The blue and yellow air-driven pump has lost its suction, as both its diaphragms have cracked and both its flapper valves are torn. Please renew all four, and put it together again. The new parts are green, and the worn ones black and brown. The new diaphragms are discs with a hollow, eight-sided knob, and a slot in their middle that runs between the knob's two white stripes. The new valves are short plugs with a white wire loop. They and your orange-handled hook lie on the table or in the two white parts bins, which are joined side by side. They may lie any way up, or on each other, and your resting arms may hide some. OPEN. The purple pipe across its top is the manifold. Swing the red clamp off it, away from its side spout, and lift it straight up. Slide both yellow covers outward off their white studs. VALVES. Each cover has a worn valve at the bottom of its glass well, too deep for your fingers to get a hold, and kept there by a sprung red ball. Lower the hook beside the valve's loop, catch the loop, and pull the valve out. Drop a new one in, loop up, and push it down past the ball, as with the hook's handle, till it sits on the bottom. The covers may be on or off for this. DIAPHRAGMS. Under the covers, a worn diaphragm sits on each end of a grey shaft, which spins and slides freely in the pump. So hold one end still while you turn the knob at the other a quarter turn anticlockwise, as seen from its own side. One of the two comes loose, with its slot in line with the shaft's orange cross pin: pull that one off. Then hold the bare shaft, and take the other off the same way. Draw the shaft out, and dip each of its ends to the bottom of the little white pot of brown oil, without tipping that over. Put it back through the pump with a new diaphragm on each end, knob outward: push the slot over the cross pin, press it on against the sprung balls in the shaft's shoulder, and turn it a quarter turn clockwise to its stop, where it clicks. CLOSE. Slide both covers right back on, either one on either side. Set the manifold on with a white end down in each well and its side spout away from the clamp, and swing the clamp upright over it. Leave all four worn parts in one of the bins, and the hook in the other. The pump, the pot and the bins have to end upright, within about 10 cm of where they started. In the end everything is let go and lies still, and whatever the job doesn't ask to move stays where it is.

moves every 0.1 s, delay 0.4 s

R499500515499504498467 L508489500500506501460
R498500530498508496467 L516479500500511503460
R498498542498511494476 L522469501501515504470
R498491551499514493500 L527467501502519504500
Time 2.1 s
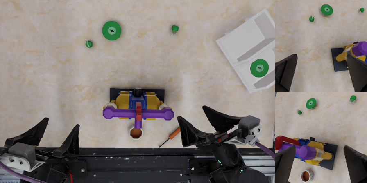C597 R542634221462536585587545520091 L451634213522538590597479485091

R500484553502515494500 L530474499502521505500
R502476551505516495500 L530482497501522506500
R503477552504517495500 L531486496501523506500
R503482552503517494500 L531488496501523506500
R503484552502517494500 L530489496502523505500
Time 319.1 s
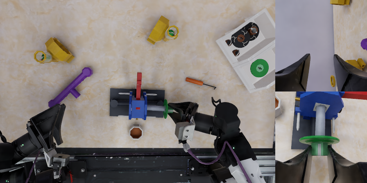C597 R529672214411542517505472596028 L448645221584511553499598482045

R494501502
R489501502
R484501503
R483500504
R483500504
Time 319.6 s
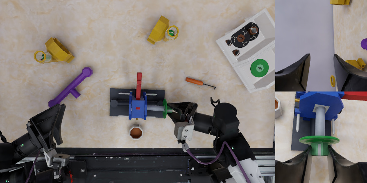C597 R529672214411542518506472596028 L448645221584511553499598482045

R483499503
R488499503
R488498502
R488498502
R487498502
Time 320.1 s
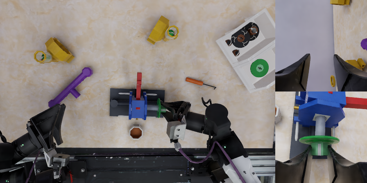C597 R523673215411542517505471596028 L448645221584511553499598482045

R491499502
R491499502
R491499502
R489499502
R489499502
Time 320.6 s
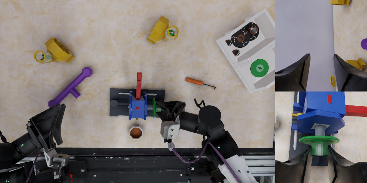C597 R519673215411541518506470595028 L448645221584511553499598482045

R493499502
R496499502
R498499502
R498499501
R498499502
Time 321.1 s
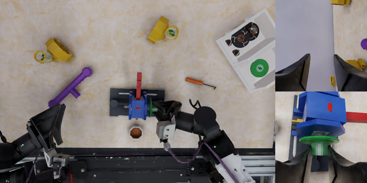C597 R516672215411541518505470595028 L448645221584511553499598482045

hold
hold
hold
hold
hold
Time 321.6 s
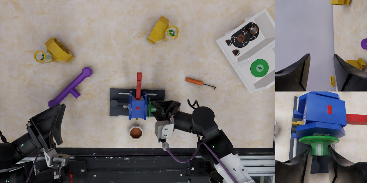C597 R515672215411542517505472596028 L448645221584511553499598482045

R501499501501501499523
R501499501501501499523
R501499501501500500521
R500497501
R499496501
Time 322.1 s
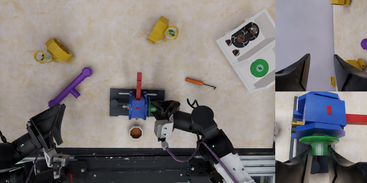C597 R515672215411542517506472596028 L448645221584511553499598482045

R499496501
R499496501
R499496501
R499496501
R514492501
R528488500501500501500
R535487498
R541491497497502498540
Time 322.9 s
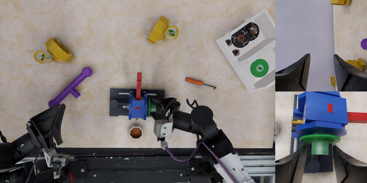C597 R515673215412543518506473596049 L448645221584511553499598482045

R541499493493503496540
R544503493490504494529
R547504494489506494500
R547504494488507493500
R547505492487508493500
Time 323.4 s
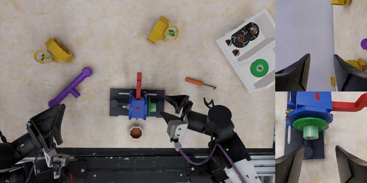C597 R527668218412542523511470595087 L448645221584511553499598482045

R532506489489505495500
R532505489489505495500
R534506490489506495500
R543503494488509494500
R534505495490507495500
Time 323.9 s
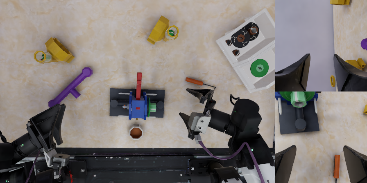C597 R545667221420551531522477595089 L448645221584511553499598482045

R534509493488507495500
R535513493486508494500
R544511496485510493500
R536509496488509494500
R534510496487508494500
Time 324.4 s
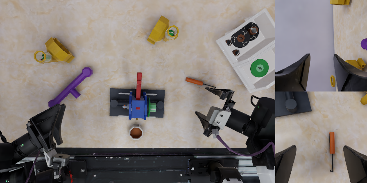C597 R558666222426557535530481593089 L448645221584511553499598482045

R534512496486508494500
R542512501485511494500
R535511499487509495500
R533511500487509495500
R532511502486509495500
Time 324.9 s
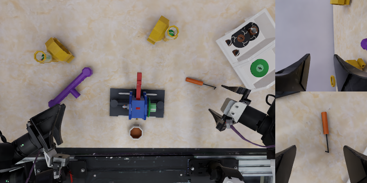C597 R571667225434565538540487591089 L448645221584511553499598482045

R540511508486511494500
R532511503487510495500
R532511503487510495500
R531511504485511496500
R538512510484513495500
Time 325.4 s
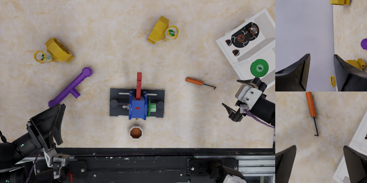C597 R586668231444572541551490586089 L448645221584511553499598482045

R531513504486512497500
R530513502485512496500
R531512502485513496500
R536511509485514496500
R531512504486513497500
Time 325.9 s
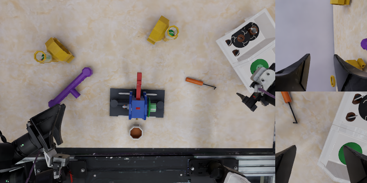C597 R599669240455579542559492580089 L448645221584511553499598482045

R527513499486512498500
R521512495487510498500
R520510496488509498500
R518511495488509499500
R515511493489508500500
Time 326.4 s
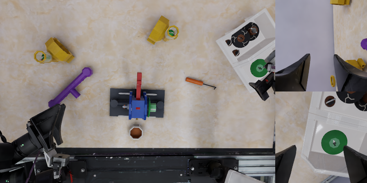C597 R610671246465585540568494573089 L448645221584511553499598482045

R513511492489507500500
R511510491490506500500
R510509491490506500500
R510510491491506500500
R510510491491506501500
